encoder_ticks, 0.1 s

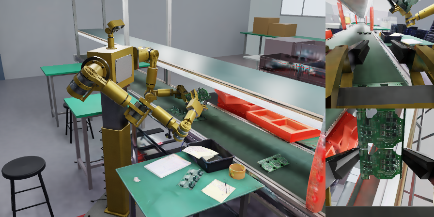R joints -43 99 159 -32 39 102 119, 559 36 292, 1 98 19, -55 -15 82, 81. L joints -84 -94 49 -99 98 -81 -96, 470 267 114, 58 -81 -13, -81 -59 7, 46. Camera 940 -1737 853, -32 88 -34, 94 34 0
1558,3170,3862,1687,2491,3205,3399,81,1090,974,2607,922,3167,1132,952,46

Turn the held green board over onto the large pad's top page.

1558,3170,3862,1687,2491,3205,3399,41,1095,991,2520,913,3228,1053,971,47
